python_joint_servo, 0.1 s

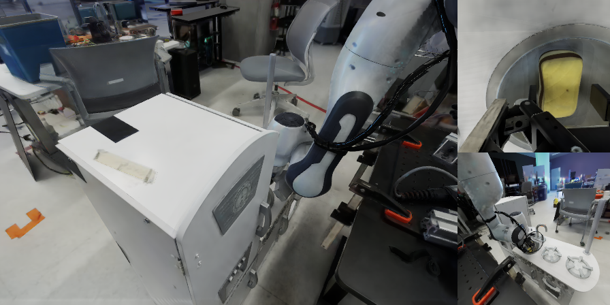R joints 4 82 2 -86 -15 180 20, 605 93 -2, 18 5 -98, 2 100 6, 61. Camera 366 533 623, 48 -59 -65, -78 -63 1
arm.servo_j([0.073, 1.439, 0.030, -1.510, -0.253, 3.142, 0.355])
arm.gripper.move(0.061)

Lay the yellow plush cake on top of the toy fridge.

arm.servo_j([0.071, 1.494, 0.040, -1.426, -0.248, 3.100, 0.352])
arm.gripper.move(0.062)
